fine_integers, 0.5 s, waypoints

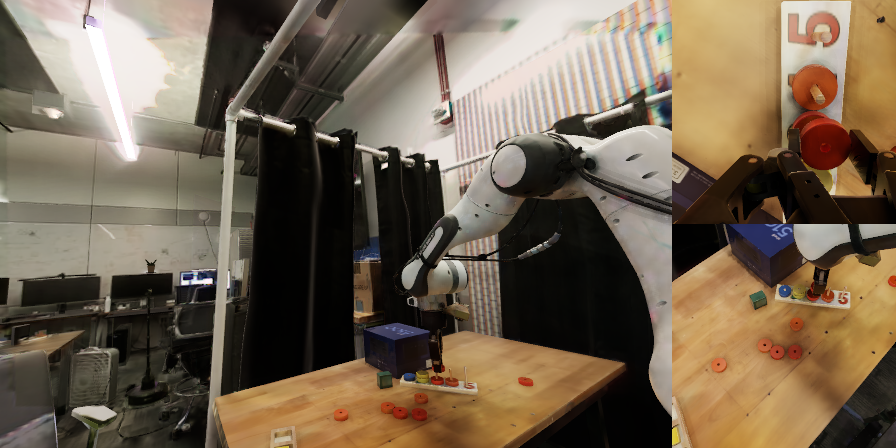R 594 -106 61, 0 -1 -100, -67 75 0, 36. Camera -84 503 379, 90 -40 14, -40 -92 -5
59368,-10631,6079,11173,-29301,104,3588

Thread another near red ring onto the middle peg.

59824,-10389,6266,11372,-29181,82,29
